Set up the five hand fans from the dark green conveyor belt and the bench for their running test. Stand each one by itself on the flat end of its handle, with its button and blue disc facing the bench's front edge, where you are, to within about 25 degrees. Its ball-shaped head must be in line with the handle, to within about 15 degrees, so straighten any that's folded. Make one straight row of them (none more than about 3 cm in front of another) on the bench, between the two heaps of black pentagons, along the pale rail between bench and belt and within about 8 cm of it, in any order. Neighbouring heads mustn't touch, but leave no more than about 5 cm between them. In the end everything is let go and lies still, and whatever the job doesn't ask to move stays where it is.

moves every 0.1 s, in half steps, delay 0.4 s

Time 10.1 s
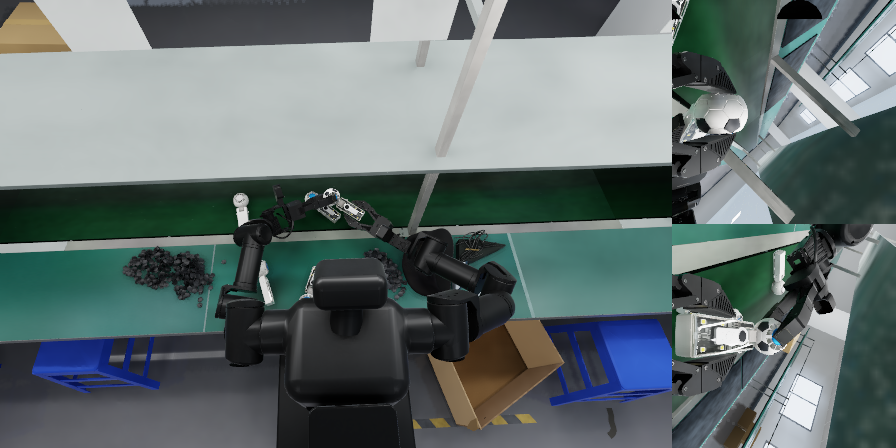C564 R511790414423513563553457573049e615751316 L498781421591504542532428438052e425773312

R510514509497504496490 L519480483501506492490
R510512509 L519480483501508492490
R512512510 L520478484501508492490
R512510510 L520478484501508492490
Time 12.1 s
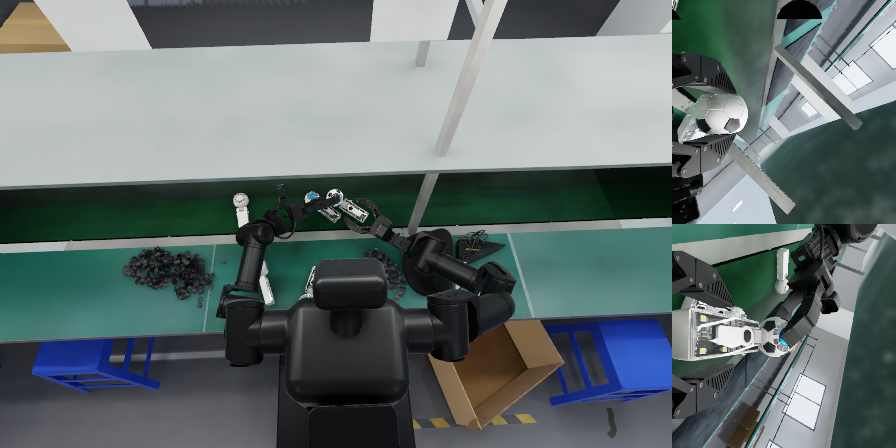C564 R512792415424515564553457573078e615750316 L501778419592501539528427437052e426774312

R516498489
R529496477
R550492457
R563488443
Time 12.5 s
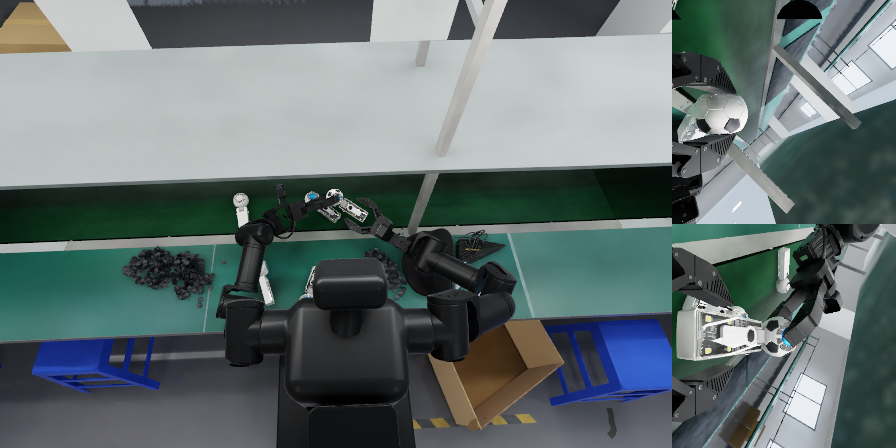C564 R513792415425515564553457573078e617749315 L501778419592501539528427437052e426774312

R555492452
R535496468
R513496484
R503500493
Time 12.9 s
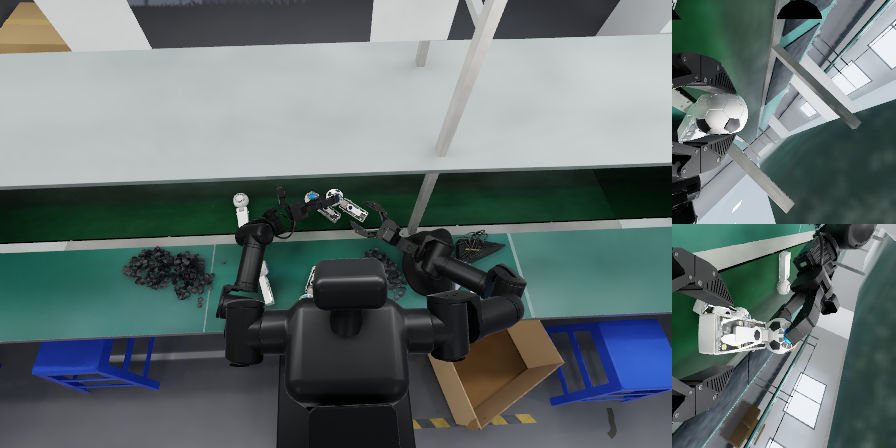C564 R523790407425515564553456573078e623745311 L501778419592501539527427437052e426774312

hold
hold
hold
L485496507
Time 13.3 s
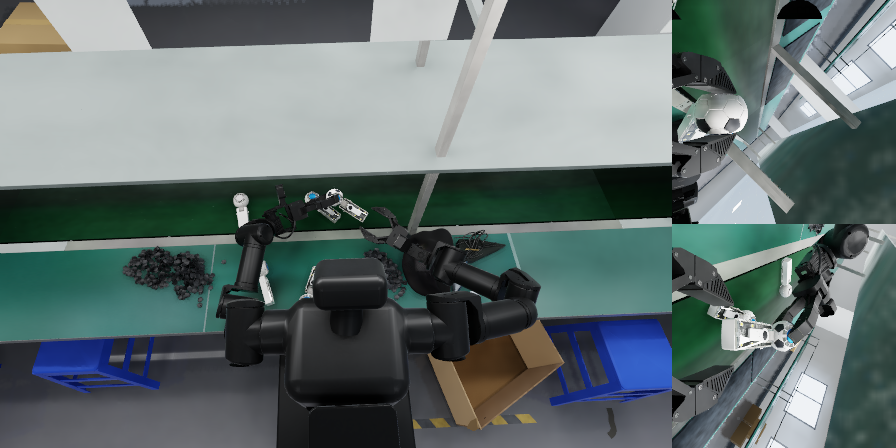C564 R526789404425516564553456573078e626741308 L501778419592501539527427437052e426773312

L469490511
R484498499494492499500 L432486532516492511490
R469496497489484498500 L405484549532486523490
R427488500481474493500 L383486552537484528490
R392488500472466489500 L378488547535486527490
R367476492470462491500 L375492527533488529490
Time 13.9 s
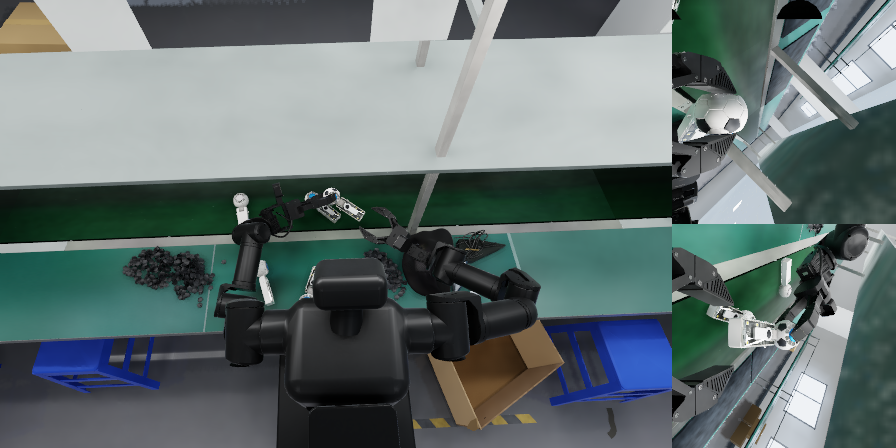C564 R525790403423517562551458575078e626741309 L494776421591502541530431435052e422772313

R364478487470462489500 L374494509532490533490
R369482469469462487490 L399498477530492533490
R382484459469462487490e421518574 L427500452528496532490
R425490452469464485485e437504559 L467504414523502531490
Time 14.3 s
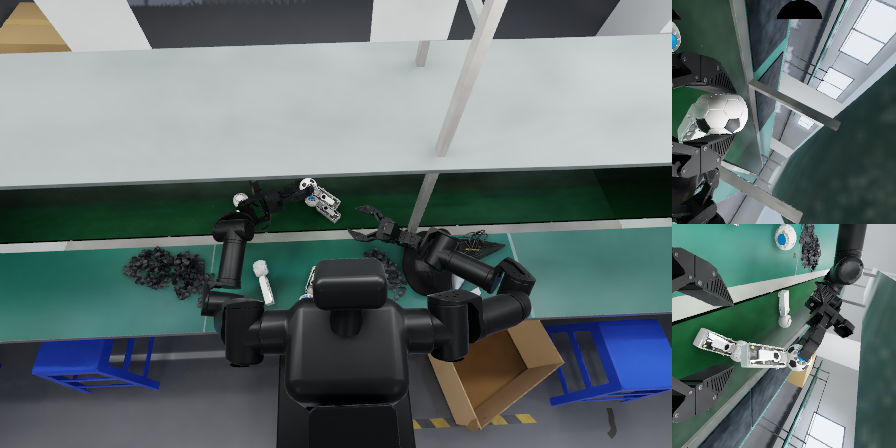C564 R506790401414533538530473591078e620742318 L470774430586508551549458424052e413767312

R461488452469466485490 L490504390522504533490
R491494461471468483494 L519508373519508531490
R500496462471468483500 L534508368517512530490
R502498477479478485500 L555508369515514528490
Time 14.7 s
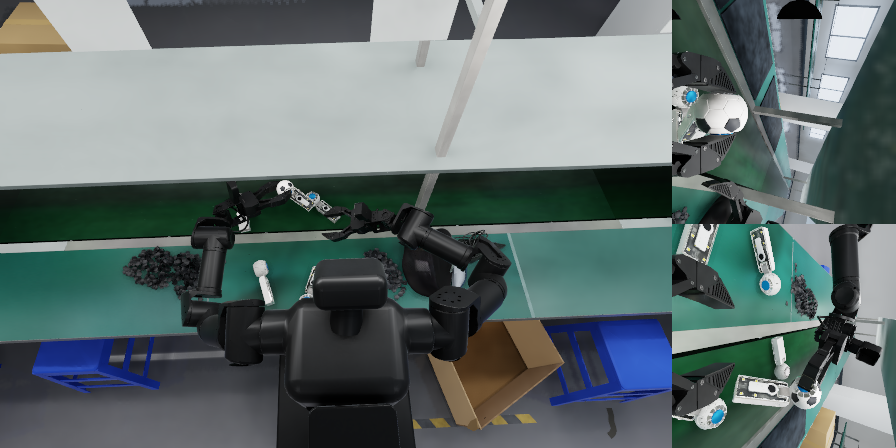C564 R483789390412547502500496600068e608744332 L453773421581517556558487420052e402764300

R499498494488486490500 L564506378515516528490e481474412
R500500498495494495500 L561508392513520526490e487474435
L547506409512520524490
L526504441512516520490
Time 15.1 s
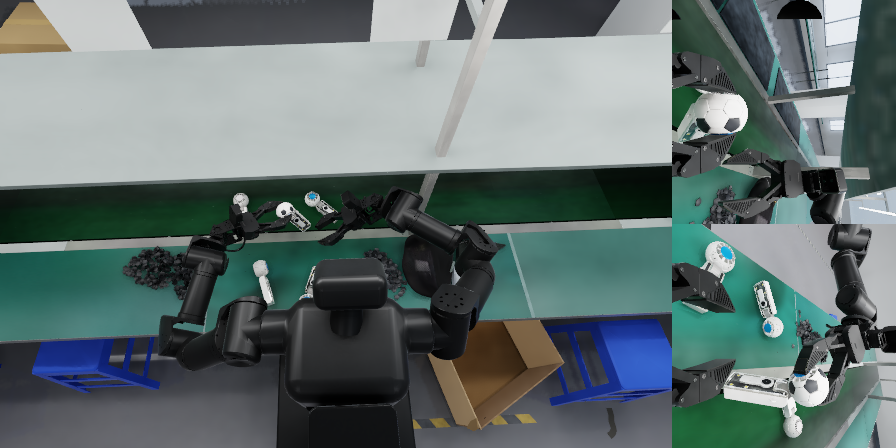C564 R482788382421555474480517596062e600740341 L459774396580527553553510416052e393760280

L512504465508512513490
L502504488503506508490
hold
hold
